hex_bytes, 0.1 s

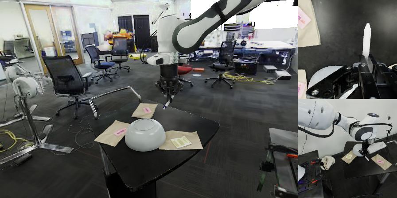R 76 333 719, 1 100 -2, 93 -2 -37, 9. Camera 449, -2 41 91, 100 5 0

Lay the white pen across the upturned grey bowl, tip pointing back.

7967EF8068098048E5FF1
